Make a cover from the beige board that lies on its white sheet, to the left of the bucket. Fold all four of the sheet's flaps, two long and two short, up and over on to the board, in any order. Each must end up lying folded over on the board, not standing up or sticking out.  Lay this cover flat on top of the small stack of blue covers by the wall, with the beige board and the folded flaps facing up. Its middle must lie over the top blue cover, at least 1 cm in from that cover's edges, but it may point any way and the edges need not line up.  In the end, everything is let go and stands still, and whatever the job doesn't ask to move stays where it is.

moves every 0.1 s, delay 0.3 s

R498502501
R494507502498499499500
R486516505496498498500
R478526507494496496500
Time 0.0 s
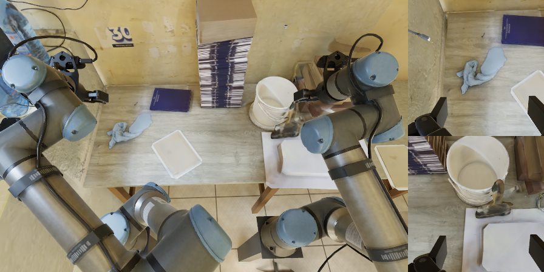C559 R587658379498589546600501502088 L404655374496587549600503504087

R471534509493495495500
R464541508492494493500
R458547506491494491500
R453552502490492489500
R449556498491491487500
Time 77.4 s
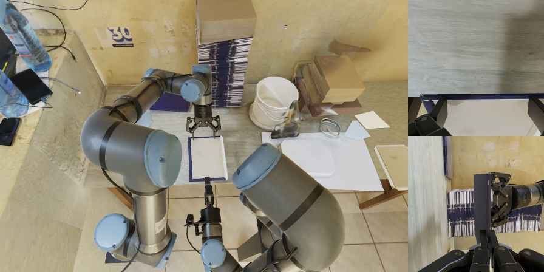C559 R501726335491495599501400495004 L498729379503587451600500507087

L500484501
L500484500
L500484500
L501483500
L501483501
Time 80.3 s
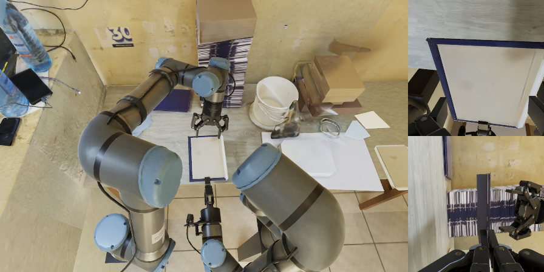C559 R501726335491495599501400495003 L502714370483588455598520503087

L516506465521509522500
L515504470520509518500
L513503478516507513500
L508502486510505508500
L503503494504502504500
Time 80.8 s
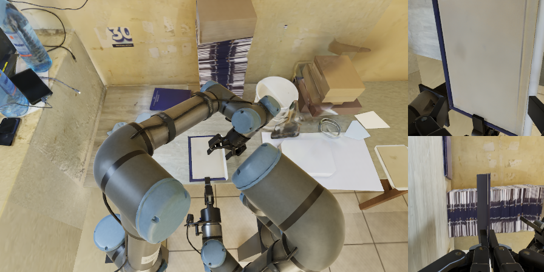C559 R501726335491495599501400495003 L510717352443581484582558503087

L500503498
L499504500
L500503500
L500503500
L500502500
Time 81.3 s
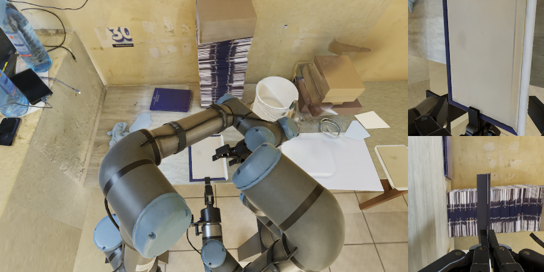C559 R501726335491495599501400495003 L513717347435576497576565506087

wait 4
L500505499
L501510498500501500500
L500514498
L499513499
L495511500
L494510500
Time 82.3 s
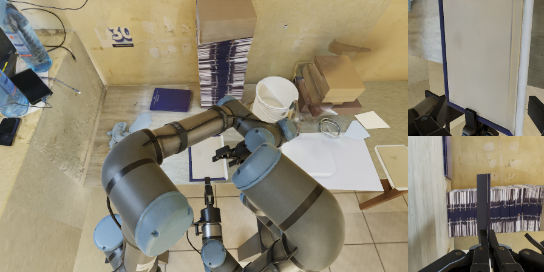C559 R501726335491495599501400495003 L513720347435576497576565506087

L492506500
L493502500
L495497500
L499493500
L501491500
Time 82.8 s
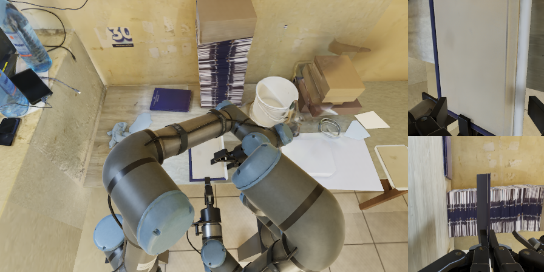C559 R501726335491495599501400495003 L511724346435576497575566505087

L501491500
L501491500
L500491500
L500492500
L499492500
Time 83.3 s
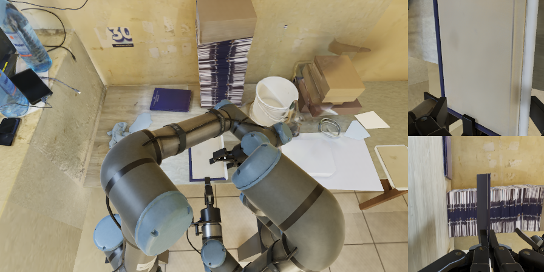C559 R501726335491495599501400495003 L510723346434575497575566505087

L498493500
L498493500
L497494500
L496495500
L495496500
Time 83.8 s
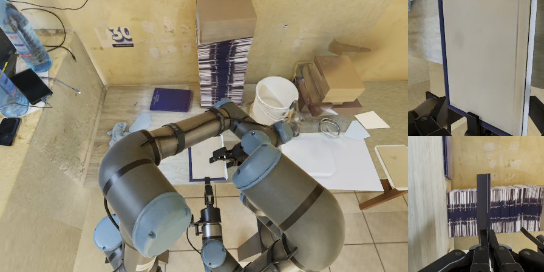C559 R501726335491495599501400495003 L510721346435576497575566505087

L494497500
L494497499
L493497500
L493497500
L493498500
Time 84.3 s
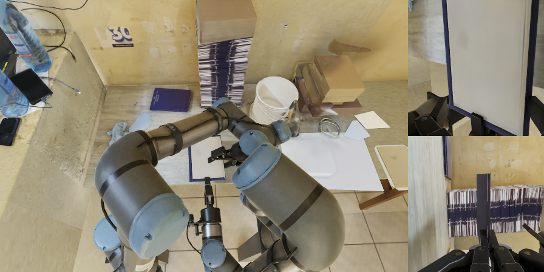C559 R501726335491495599501400495003 L508720346435576497575566505087

L495499500
L496500500
L497500500
L497501500
hold
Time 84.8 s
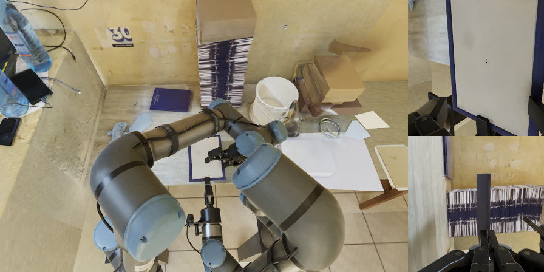C559 R501726335491495599501400495003 L506720346435576497575565505087

hold
L499495500
L500492499
L500487499
L501485500
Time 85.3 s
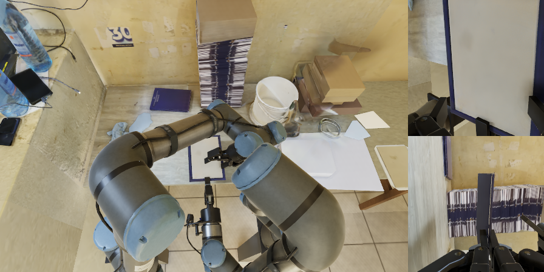C559 R501726335491495599501400495004 L505721346435576497575565505087

L501488500
L501494500
L500497499
L500497500
L500497500
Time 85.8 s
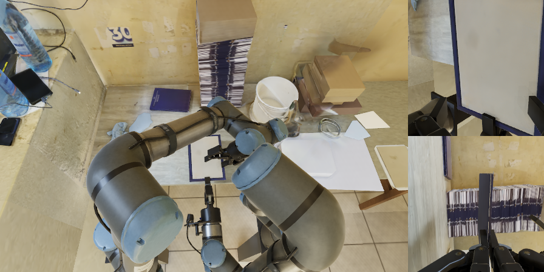C559 R501726335491495599500400495003 L505718346434575497575566505087

L500497500
L500498500
hold
hold
hold
hold
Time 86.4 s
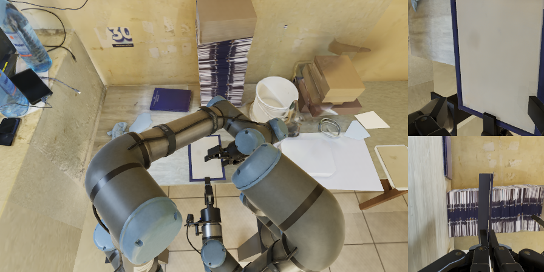C559 R501726335491495599501400495003 L505717346435576497576565505087

L499499501
L495496505498499498500
L488492512496497495500
L480488519494495492500
L474485524494495490500
L468481528493494487500
L462478531494494484500
L456475533494494482500
L451473533497495480500
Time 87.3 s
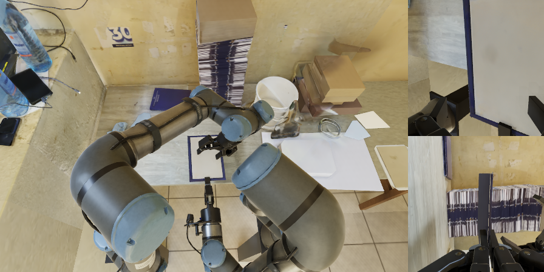C559 R501726335491495599501400495003 L497712353444582488582557505087

L447470532499495479500
L443468530502496478500
L440466528505497479500
L438465526509498480500
L436463522512499482500
